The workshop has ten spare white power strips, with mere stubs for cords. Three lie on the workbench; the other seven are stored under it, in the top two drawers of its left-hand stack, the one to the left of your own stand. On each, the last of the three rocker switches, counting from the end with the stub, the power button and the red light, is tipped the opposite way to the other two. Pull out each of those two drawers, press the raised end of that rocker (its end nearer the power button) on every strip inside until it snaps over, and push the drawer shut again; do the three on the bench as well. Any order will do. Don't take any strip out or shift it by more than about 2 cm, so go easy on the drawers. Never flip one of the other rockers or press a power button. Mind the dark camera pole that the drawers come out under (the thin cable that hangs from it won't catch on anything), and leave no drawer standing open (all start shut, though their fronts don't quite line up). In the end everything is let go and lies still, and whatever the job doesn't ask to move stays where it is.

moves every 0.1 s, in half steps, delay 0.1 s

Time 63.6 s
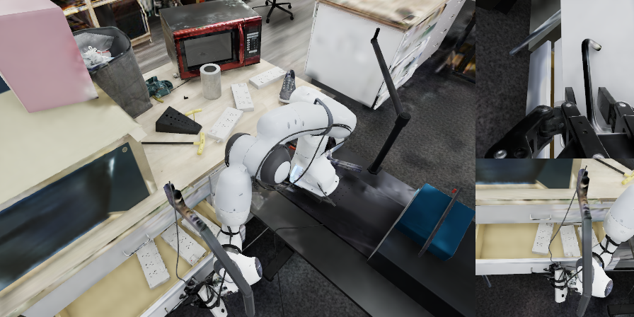C550 R445801319418555483446437556030e514662383

R503494494
hold
hold
R526484514
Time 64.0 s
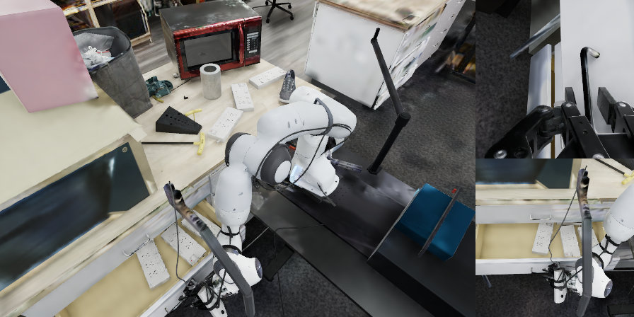C550 R445800318418554483446437556030e514661383

R552468521501502496500
R566422537489512478500
R570378552477522463500
R571354584476530456470
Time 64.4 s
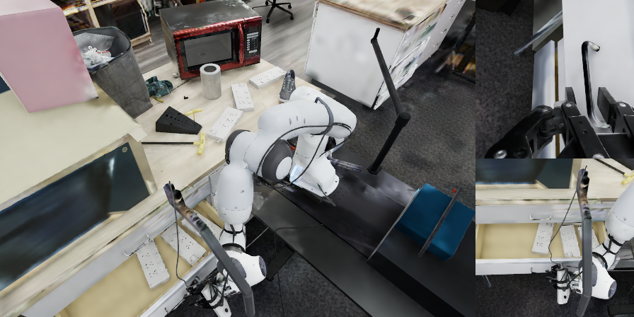C550 R452795319421559484445443561030e514652385

R573346619478534453470
R565372660497540459473
R562402686513544463483
R552442697529542462491
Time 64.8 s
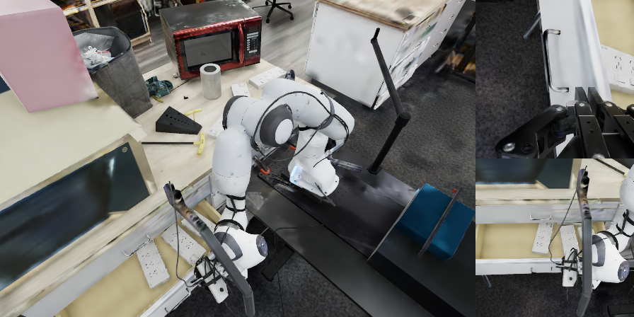C550 R459777336433574496450459576000e514631396

R544472694536538456500
R537510685538530447500
R532538678533524438500
R538564665522518428500
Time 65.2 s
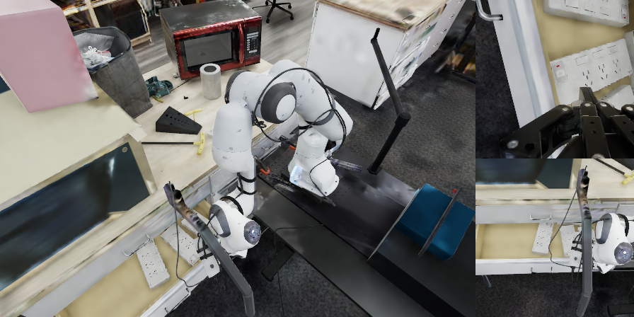C550 R465776365454585524456454577000e513621406

R541582655512516423500
R546592639501514421500
R550600624493512420500
R544588591485510433500
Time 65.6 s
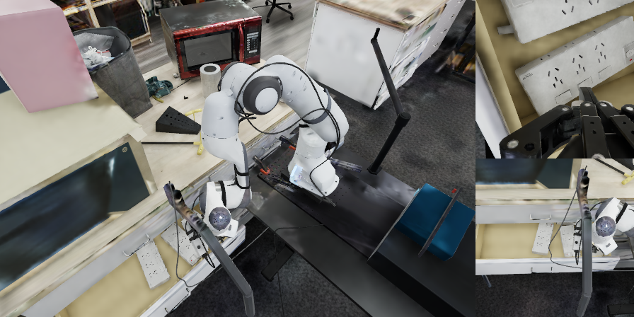C550 R472785391492593535450465579000e507624419

R532576561481506445500
R515552522484502468500
R503532494488498482500
R497518479493496491500
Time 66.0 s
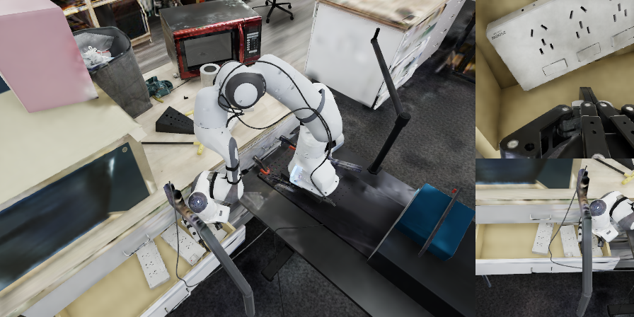C550 R476793401513595529448481583000e501631431

R499512478495496495500
R494510483497496495500
R491510489
R491510493
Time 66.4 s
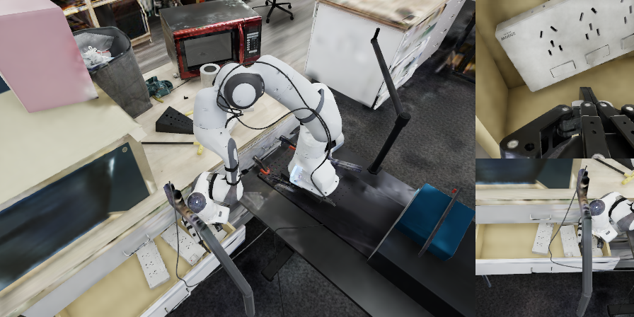C550 R477794399514595528447484583000e500632432

R492508497
R496506499
hold
hold
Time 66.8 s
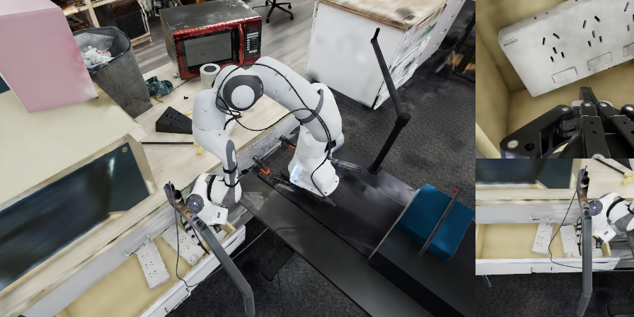C550 R476795399515595528446484583000e499634432

hold
R502496502
R502496500
hold
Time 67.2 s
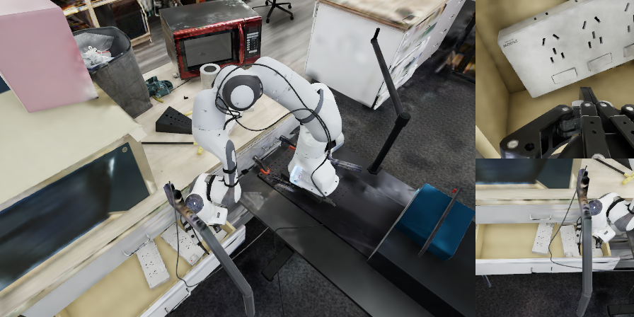C550 R476795399515595527446485583000e499634433

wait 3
R502498502
R502506502
R504516503
R504526503
R502534502
R498540502
R492542501
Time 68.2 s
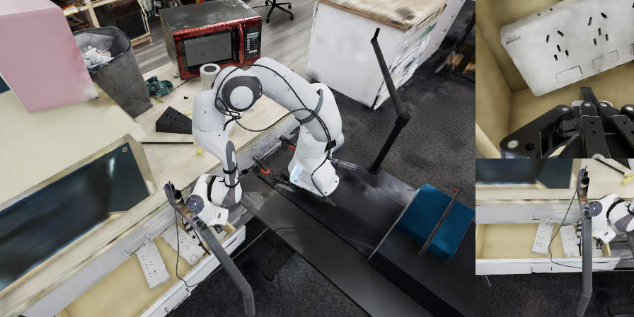C550 R478797399517595527446486583000e498636433

R488542500
R486542500
R484540498499498506500
R484538496499498506500
